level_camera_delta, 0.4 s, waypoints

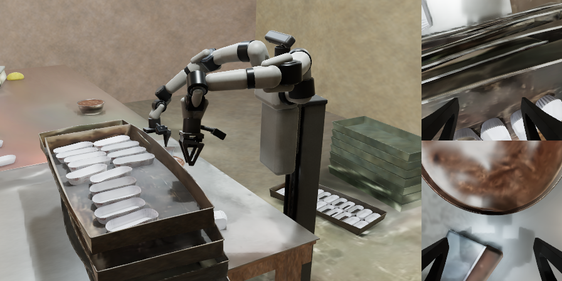R -255 803 2123, 6 99 -13, -90 0 -43, 86. L -66 584 1412, -6 97 -25, 20 -24 -95, 62. Camera 914, 0 34 94, 100 0 0

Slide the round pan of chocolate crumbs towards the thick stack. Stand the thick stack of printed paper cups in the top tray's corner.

R500500500500500500501 L519521567485504490499
